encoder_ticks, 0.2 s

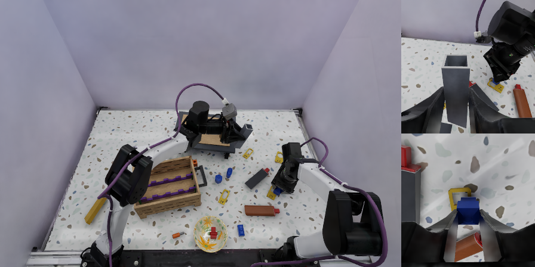R joints -3 84 45 -35 10 33, 261 -327 40, 26 -18 -95, -61 -80 -1, 28. L joints -37 126 99 19 50 2, 399 -159 229, 4 -100 -9, -100 -5 6, 28. Camera -110 21 871, 62 -2 -78, -2 -100 2
2019,3000,2564,1648,2163,2423,28,1623,3476,3173,2266,2621,2076,28

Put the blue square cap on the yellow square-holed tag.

2025,2998,2582,1656,2145,2411,0,1623,3476,3173,2266,2621,2076,0
